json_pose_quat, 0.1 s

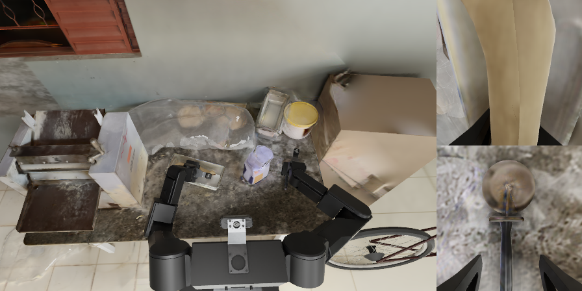R 473 -333 60, 36 -10 -93, -27 -96 0, 55. L 506 161 70, 55 -16 -82, -78 27 -57, 27. Camera -123 49 1227, 55 -1 -83, -4 -100 -1
{"right": {"position": [0.473, -0.333, 0.060], "rotation": [0.026, 0.972, -0.133, 0.190], "gripper": 0.055}, "left": {"position": [0.506, 0.161, 0.070], "rotation": [0.183, -0.557, 0.775, -0.237], "gripper": 0.027}}

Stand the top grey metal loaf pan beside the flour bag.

{"right": {"gripper": 0.056}, "left": {"position": [0.508, 0.164, 0.069], "rotation": [0.187, -0.557, 0.775, -0.232], "gripper": 0.026}}
